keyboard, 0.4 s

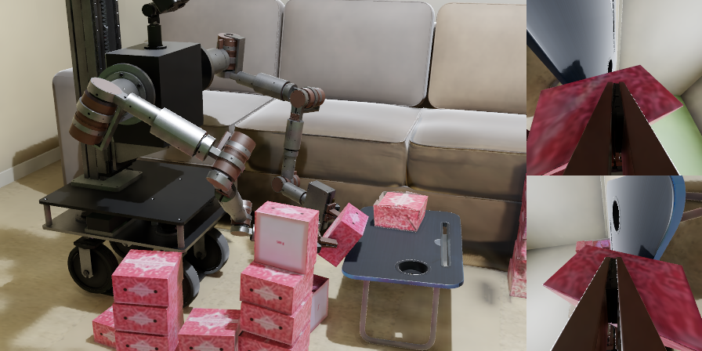R 207 832 1688, 97 20 13, -21 97 7, 0. L 257 828 1860, 71 16 -68, 17 -98 -6, 0. Camera 1142, 0 34 94, 100 0 0

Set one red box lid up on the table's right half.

R> d7 r1 s2 l2 L> d7 r2 s2 l1
